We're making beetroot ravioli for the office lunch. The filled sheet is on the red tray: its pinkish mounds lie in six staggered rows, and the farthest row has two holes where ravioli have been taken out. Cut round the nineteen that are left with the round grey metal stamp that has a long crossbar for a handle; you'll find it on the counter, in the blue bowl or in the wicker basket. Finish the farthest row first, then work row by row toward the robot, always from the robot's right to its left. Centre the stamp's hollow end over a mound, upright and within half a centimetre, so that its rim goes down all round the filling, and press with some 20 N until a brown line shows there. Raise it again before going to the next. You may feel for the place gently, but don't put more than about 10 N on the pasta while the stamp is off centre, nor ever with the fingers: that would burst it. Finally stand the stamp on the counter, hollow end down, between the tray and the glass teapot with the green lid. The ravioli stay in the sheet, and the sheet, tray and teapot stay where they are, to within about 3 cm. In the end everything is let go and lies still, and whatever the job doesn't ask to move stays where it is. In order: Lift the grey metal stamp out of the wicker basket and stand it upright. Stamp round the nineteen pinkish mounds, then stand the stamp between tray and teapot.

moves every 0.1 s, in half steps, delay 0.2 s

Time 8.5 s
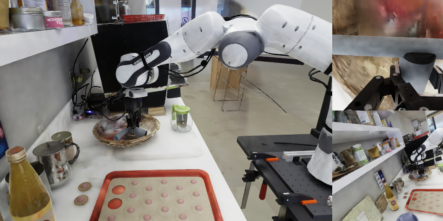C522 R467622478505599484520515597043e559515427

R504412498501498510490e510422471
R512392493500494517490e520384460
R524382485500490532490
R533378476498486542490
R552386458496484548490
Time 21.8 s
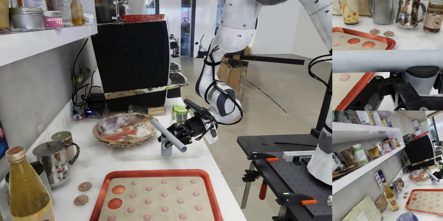C522 R497609434412527461459498591044e579478428

R501496503
hold
hold
hold
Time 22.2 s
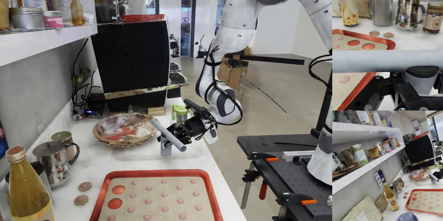C522 R497608434411526462460498592044e579478429

R501498496
hold
hold
hold
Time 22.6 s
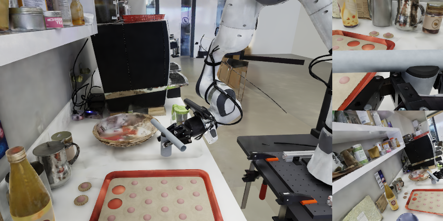C522 R496608434411526462460499592044e579478429

hold
R501508498
R501516498
R501524498
R501532498
R500536500
R497538501
R495536504
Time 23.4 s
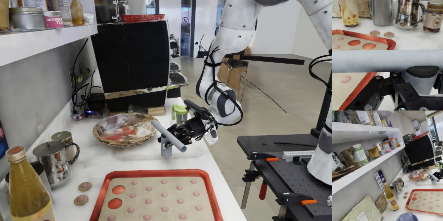C522 R497610434412526461460501592044e579479429

R495534504
R495530504
R495526504
R495522504
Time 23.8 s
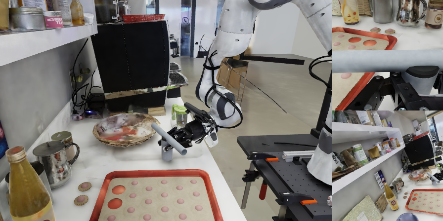C522 R497612434412527461460502592044e577481430

R495518504
R495516504
R497516505
R498514503
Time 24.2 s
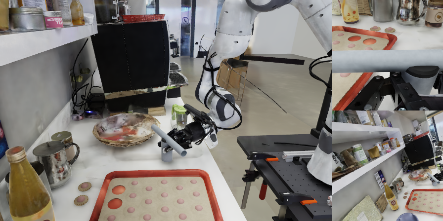C522 R497613434412526461460502592044e576482430

R498514503
R499512502
R499506502
R501506503
R502506501
